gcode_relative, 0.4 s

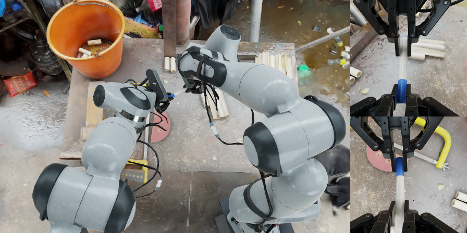R 503 -217 139, -1 37 -93, 100 8 2, 18. L 495 -138 127, 9 -66 -74, -99 -11 -3, 17. Camera 3 -8 1372, 31 -10 -95, -30 -95 0

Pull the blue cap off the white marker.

T1 G91 G1 X0.8 Y-16.5 Z0.9 A0.2 B0.2 C0.1 S0.2
T2 G91 G1 X-4.5 Y14.7 Z3.1 A-0.4 B0.0 C-0.4 S0.3
